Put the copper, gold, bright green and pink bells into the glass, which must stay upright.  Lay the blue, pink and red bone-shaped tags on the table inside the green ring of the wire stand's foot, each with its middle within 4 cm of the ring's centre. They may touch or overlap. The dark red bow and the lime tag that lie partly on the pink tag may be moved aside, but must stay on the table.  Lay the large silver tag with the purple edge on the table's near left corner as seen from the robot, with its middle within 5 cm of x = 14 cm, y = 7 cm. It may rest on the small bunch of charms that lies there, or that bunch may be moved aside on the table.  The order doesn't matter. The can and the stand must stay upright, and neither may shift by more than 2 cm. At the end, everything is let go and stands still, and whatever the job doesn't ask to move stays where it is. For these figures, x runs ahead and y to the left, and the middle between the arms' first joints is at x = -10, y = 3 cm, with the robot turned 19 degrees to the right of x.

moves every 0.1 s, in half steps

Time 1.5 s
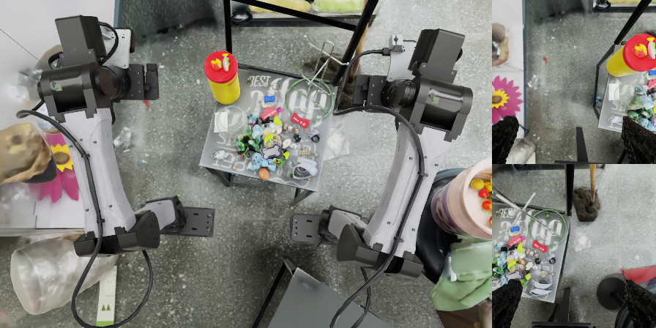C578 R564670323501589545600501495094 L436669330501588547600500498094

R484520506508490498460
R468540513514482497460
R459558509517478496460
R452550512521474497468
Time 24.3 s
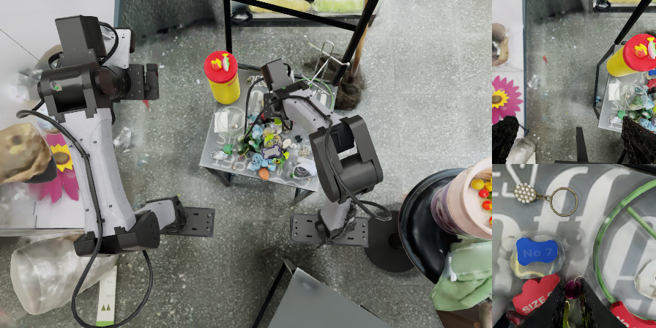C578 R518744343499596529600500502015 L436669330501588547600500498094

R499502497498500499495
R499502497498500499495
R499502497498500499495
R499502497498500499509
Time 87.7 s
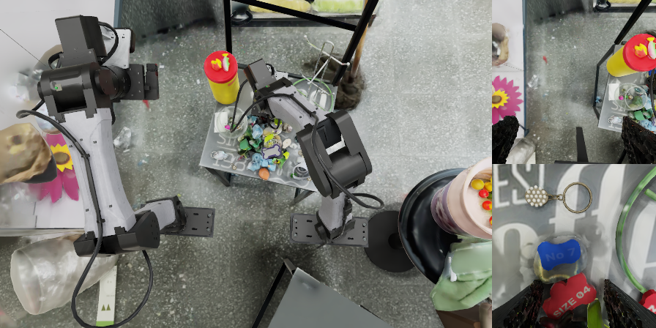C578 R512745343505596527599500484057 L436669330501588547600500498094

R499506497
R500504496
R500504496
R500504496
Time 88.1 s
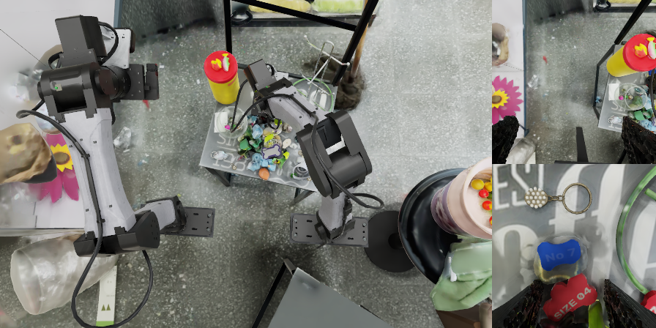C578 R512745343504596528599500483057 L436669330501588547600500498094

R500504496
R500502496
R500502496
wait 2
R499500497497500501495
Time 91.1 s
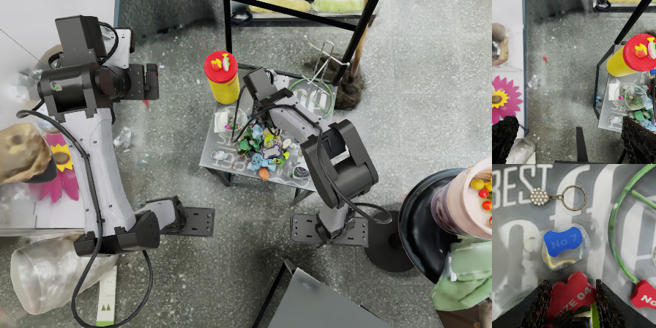C578 R513742341506592538599500484042 L436669330501588547600500498094

R505436537556510494500
R508434543558510492500
R506432549559508493500
R505426551556508494500
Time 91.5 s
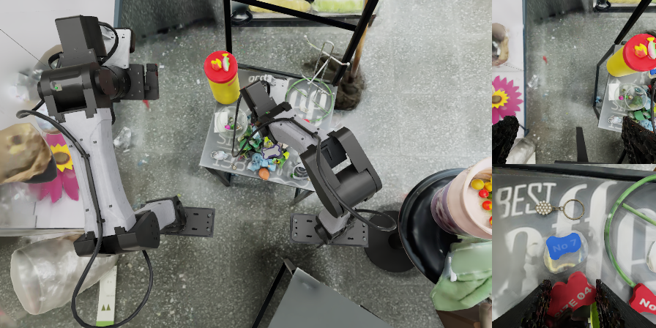C578 R513741342510585552599498484042 L436669330501588547600500498094

R507420552555508495500
R503400559553508496500
R500386562549508498500
R501406546539506499500
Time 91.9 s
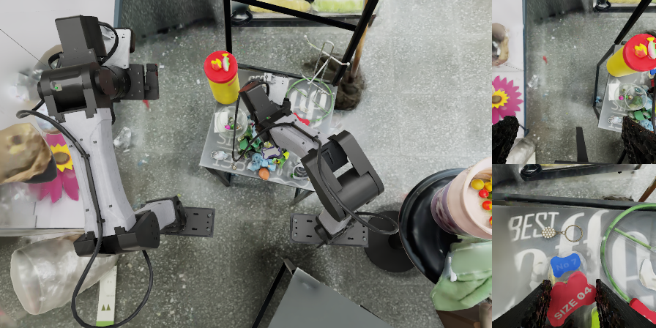C578 R513737346512577563599499483042 L436669330501588547600500498094

R501424532529506500500
R500438522523506501500
R501446517519504500500
R501452513517504499500
R503456509514504500500
R503460507514504500500
R503460507514504500500
R503460507514504500500
R505460508514506500500
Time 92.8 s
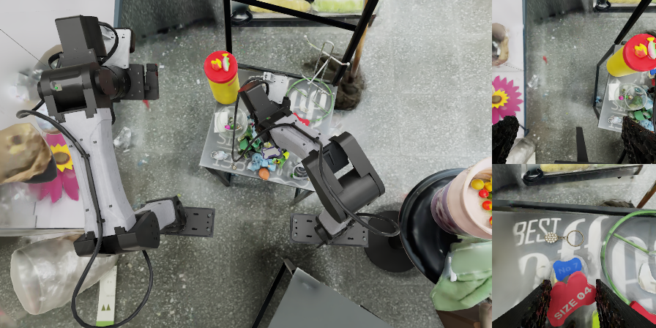C578 R513736347511576564599499483042 L436669330501588547600500498094

R505460508514506500500
R506464509513506499500
R507474507510506499500
R507486504506504499500
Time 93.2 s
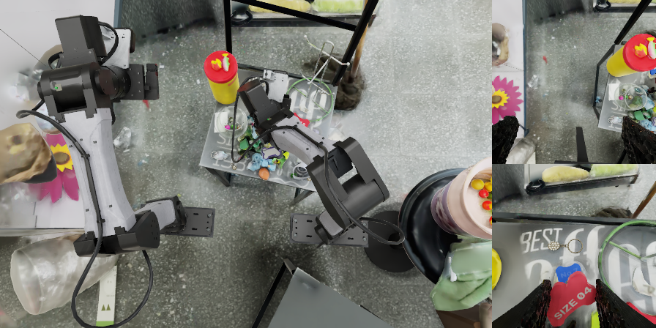C578 R513731348512573568598500482042 L436669330501588547600500498094

R503496502
hold
hold
hold
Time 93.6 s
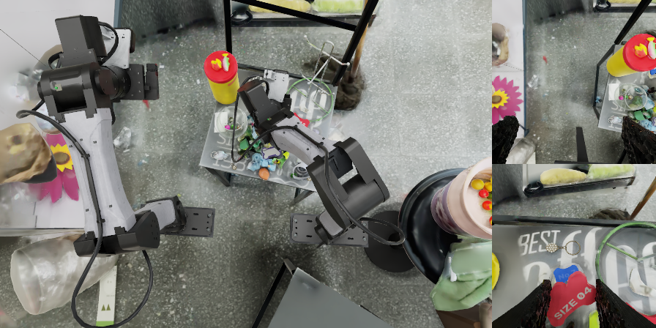C578 R513731348513572568598500481042 L436669330501588547600500498094

hold
R507498493501512503500
R513496487501522503500
R517500478498536503500
R520504473496546502500
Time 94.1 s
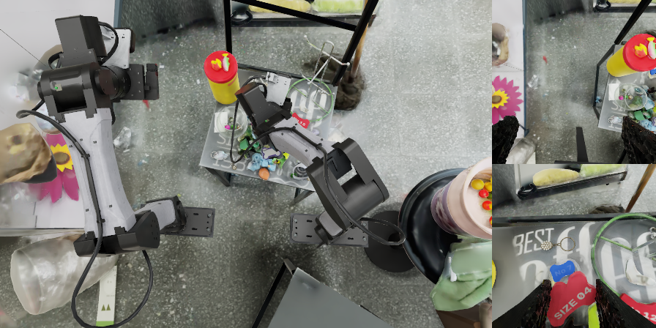C578 R514731346519572567596502471042 L436669330501588547600500498094

R516496475500552504500
R514494478503556507500
R518504476504558505500
R525514473502558504500
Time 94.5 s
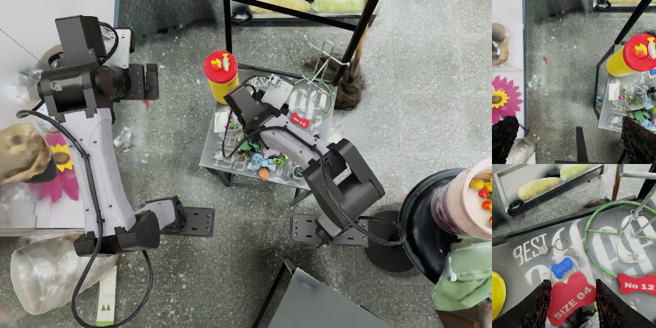C578 R514728343530571564585511449042 L436669330501588547600500498094

R530520472503558502500
R535520472506558502500
R541524477508558503500
R550528478509558501500
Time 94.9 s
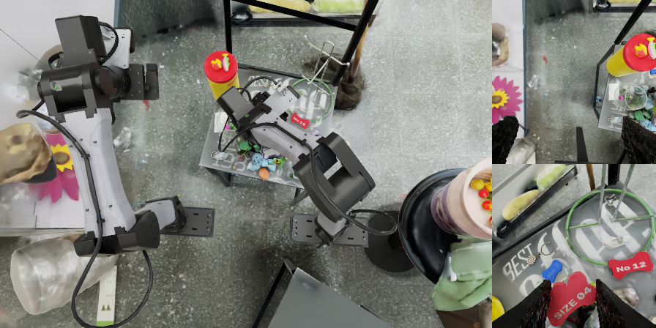C578 R517729340542570559567520429042 L436669330501588547600500498094

R559530486507556500500
R565532492507556500500
R568532506506552499500
R570530514504548498500
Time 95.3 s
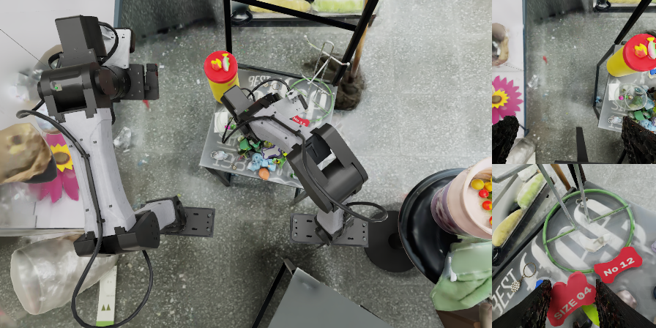C578 R524733340552569551546528416042 L436669330501588547600500498094

R558524514500536496500
R547522512497524493500
R538522511494514491500
R536524511492510490500
